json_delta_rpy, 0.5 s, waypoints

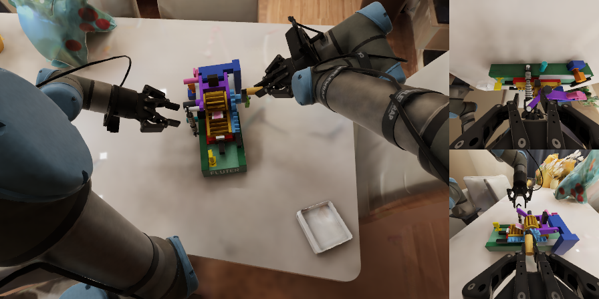R 582 44 155, -21 80 -57, 97 25 1, 20. L 491 267 133, 21 -79 -58, 97 26 0, 52. Camera 84 12 758, 45 15 -88, 16 -98 -8

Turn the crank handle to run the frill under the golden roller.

{"right": {"position": {"x": -8.9, "y": -2.2, "z": -5.4}, "rotation": {"roll": -0.2, "pitch": 0.1, "yaw": 0.1}, "grip": 0.01}, "left": {"position": {"x": -0.1, "y": 0.0, "z": -0.1}, "rotation": {"roll": 0.0, "pitch": 0.1, "yaw": 0.0}}}
